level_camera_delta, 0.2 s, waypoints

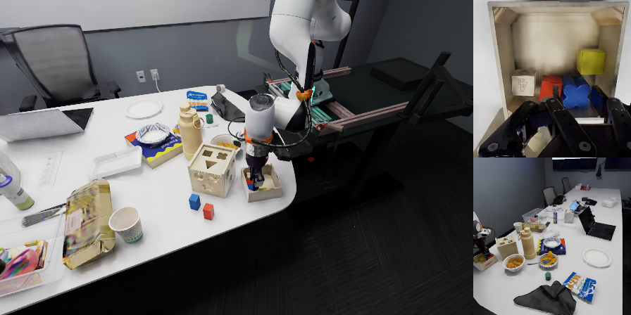R 71 672 577, 0 100 -1, 19 -1 -98, 43. Camera 732, 0 68 73, 100 0 0

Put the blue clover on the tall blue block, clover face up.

R496515493501499501501
